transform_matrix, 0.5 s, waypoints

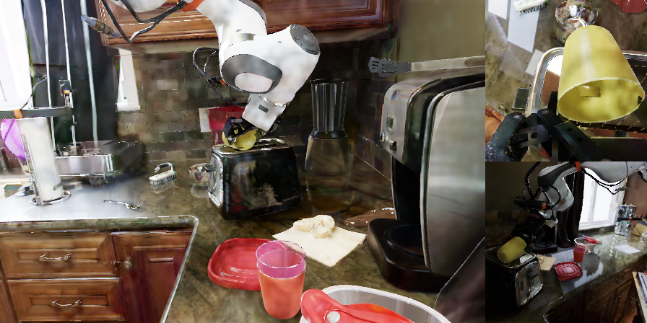R 651 274 208, 7 76 -64, 100 -9 0, 77. Camera 231 -399 365, 51 82 -27, 84 -54 -5
matrix: 0.062 0.996 0.067 0.651 0.640 -0.091 0.763 0.274 0.766 -0.005 -0.643 0.208; gripper: 0.077

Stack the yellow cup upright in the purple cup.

matrix: 0.064 0.996 0.062 0.649 0.641 -0.089 0.763 0.273 0.765 -0.009 -0.644 0.212; gripper: 0.037
